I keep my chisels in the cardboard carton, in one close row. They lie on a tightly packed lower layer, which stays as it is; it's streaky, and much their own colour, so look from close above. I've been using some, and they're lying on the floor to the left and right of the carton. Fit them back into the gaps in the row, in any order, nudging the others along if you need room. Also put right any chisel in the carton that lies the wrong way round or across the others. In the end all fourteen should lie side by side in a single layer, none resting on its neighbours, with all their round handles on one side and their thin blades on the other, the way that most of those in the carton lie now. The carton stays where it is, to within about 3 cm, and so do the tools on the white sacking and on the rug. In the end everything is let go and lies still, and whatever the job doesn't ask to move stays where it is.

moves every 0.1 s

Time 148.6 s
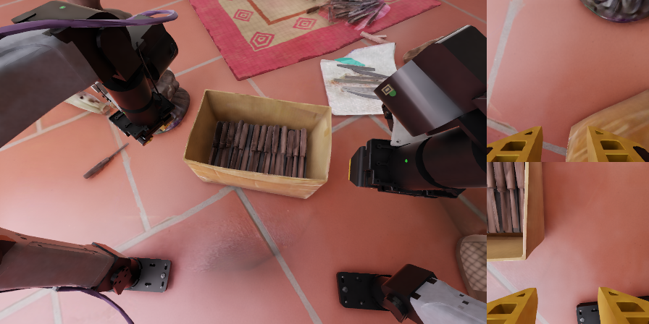C564 R551583285507595531599498484038 L443598316475595517562502579028

L450501492504470502500
L451502493504470502500
L453505496504470502506
L454506499505471502506
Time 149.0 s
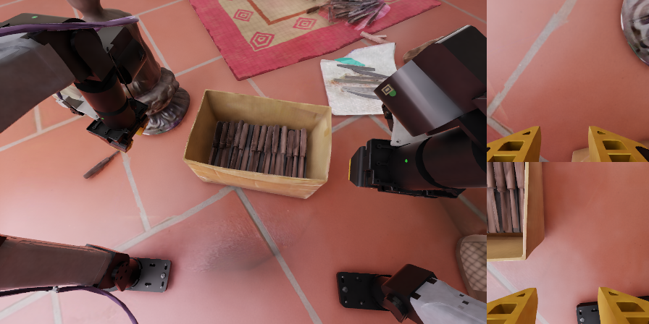C564 R551583285507595531599498484038 L429602315471596506536505593032

L455509502505471502500
L457512505505471502500
L458515507505471502500
L458520508503471502500
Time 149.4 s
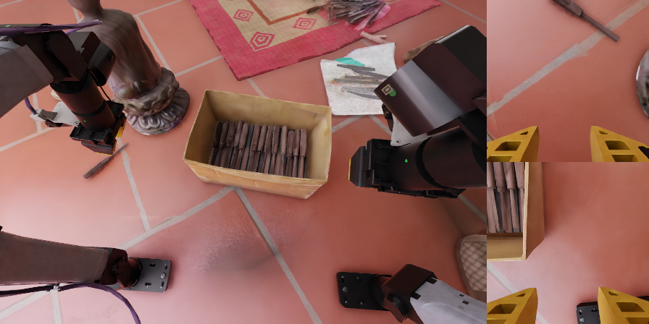C564 R551583285507595531599498484038 L416606315470596500508503600034

L458523508502471502500
L459523508503471502500
L459522507503471502506
L460522507503471502506
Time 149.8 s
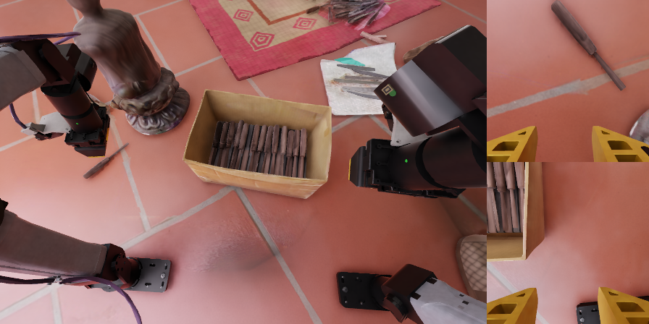C564 R551583285507595531599498484038 L402613317471595491480503598038

L462521507503472502505
L467516508503475502500
L472510510504479502500
L481503511505485502500
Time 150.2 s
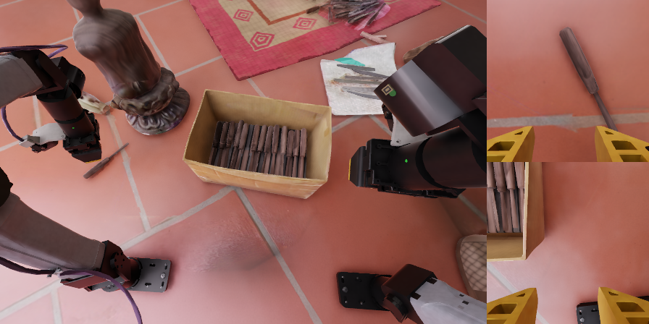C564 R551583285507595531599498484038 L393620318474595483458505591041

L484501510505487502500
L486501508504488501500
L485502508504488501500
L486502507503489501500
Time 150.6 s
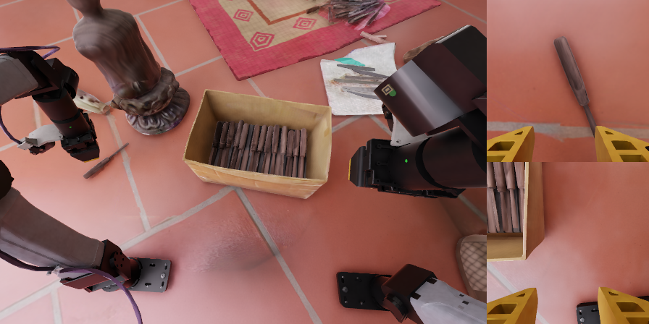C564 R551583285507595531599498484038 L389622319475595482450504587041

L488501506503490501500
L489501506503491501500
L488501506503491501500
L488501506503491501500
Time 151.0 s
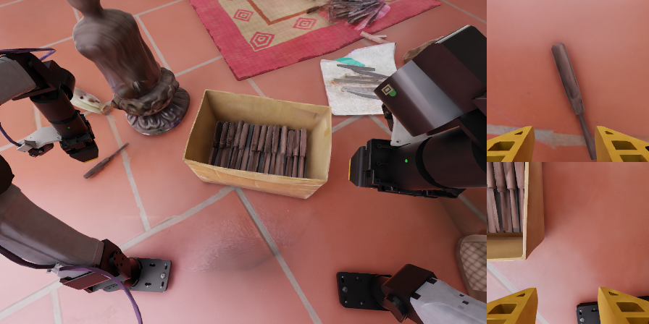C564 R551583285507595531599498484038 L386623319477595481445504583041

L490500506503493502500
L493498506503495502500
L495497505503496502500
L496497505502496501500
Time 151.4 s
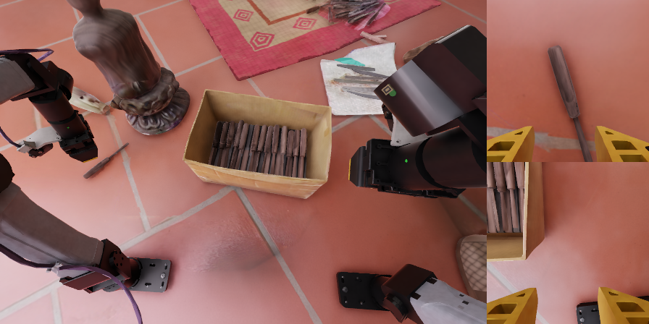C564 R551583285507595531599498484038 L385624320477595481443503582041

L496497504502496501500
L496497504502496501500
L497497502501497501500
L497498501
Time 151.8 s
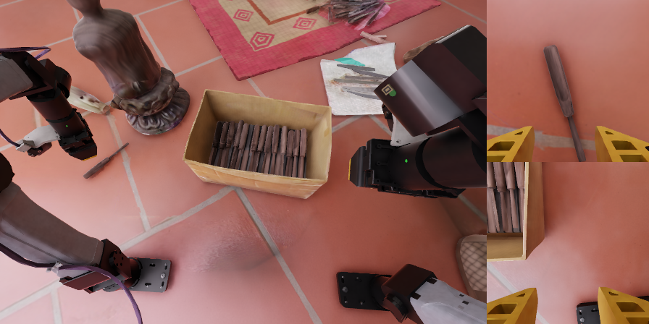C564 R551583285507595531599498484038 L384623321477596482441501581041

hold
hold
hold
hold
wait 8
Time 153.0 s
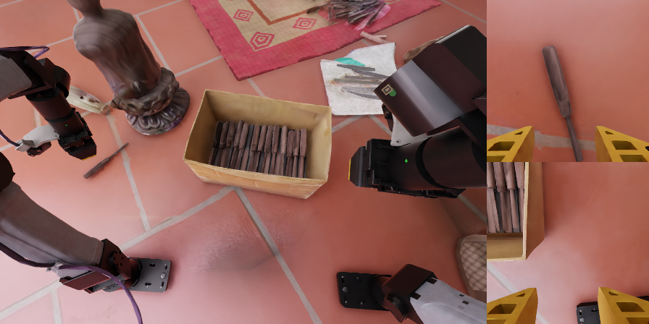C564 R551583285507595531599498484038 L384623321477596482440500580041

hold
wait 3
L499513498
L498524497
L497526496
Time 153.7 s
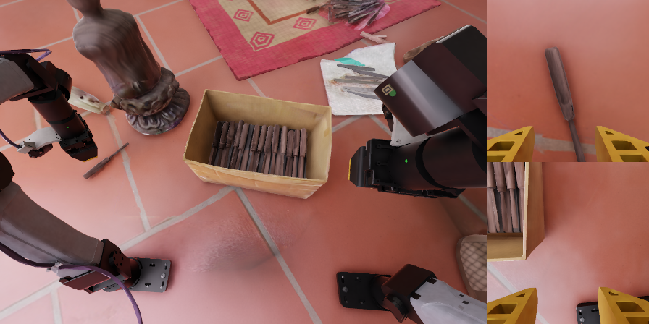C564 R551583285507595531599498484038 L384626320477595480440502580041

L497529498
L497527503
L498526504503500501500
L498524504503501501500
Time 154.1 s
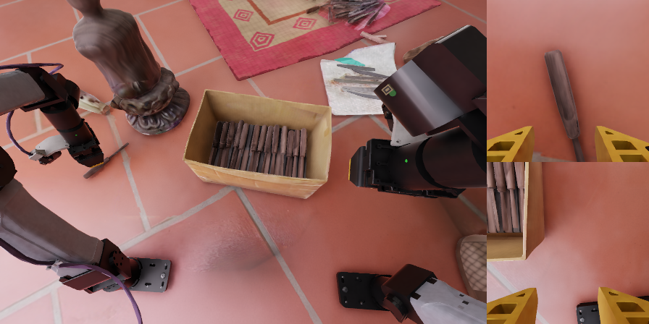C564 R551583285507595531599498484038 L384632319478595479439503579041

L498520503503501501500
L498518503503501501500
L498515503
L499515502
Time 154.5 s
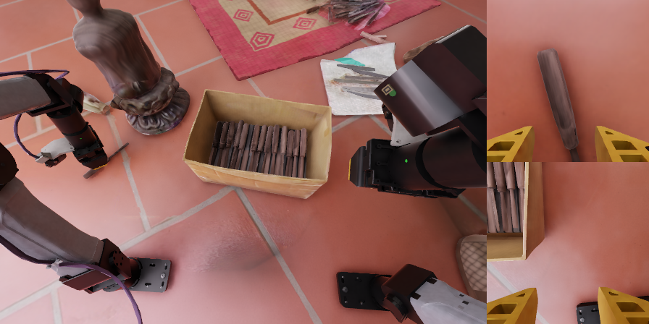C564 R551583285507595531599498484038 L384636319477595480439502579041

L499514501
L499514501
L500515500
L500513500
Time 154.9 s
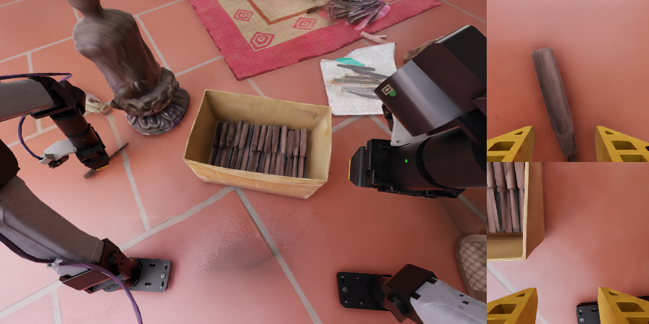C564 R551583285507595531599498484038 L383638319477595481439502579041

L500511500
L500508501
L500507500
L500507500
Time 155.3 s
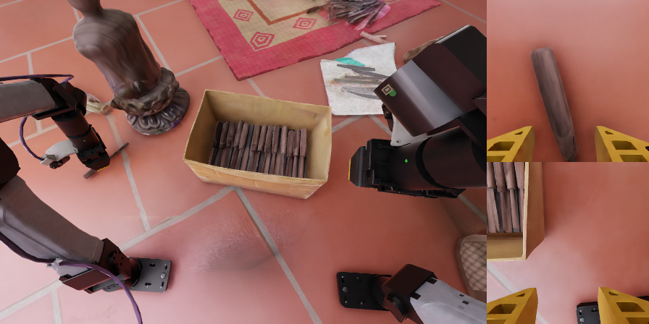C564 R551583285507595531599498484038 L383638320477595481439501579041

L500507500
L500506500
L500503501
hold
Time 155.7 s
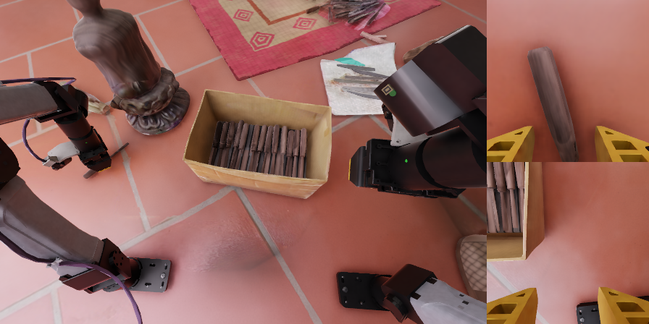C564 R551583285507595531599498484038 L383640319477596482440501580041

hold
hold
L500500499499500500460
L500500499500499500460
